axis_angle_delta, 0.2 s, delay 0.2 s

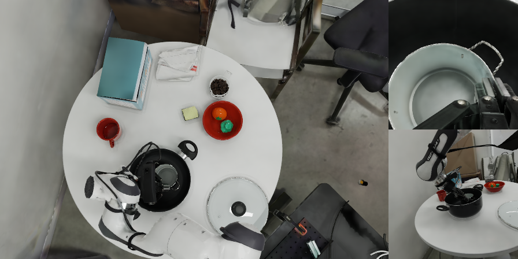R 592 125 87, -47 -47 -75, -75 66 5, 6. Camera 519 52 1471, 11 -11 -99, -70 -71 0

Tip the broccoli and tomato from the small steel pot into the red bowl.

position: 1.4 0.1 -1.4; rotation: -0.44 -0.89 -0.12 3.3; gripper: 0.0
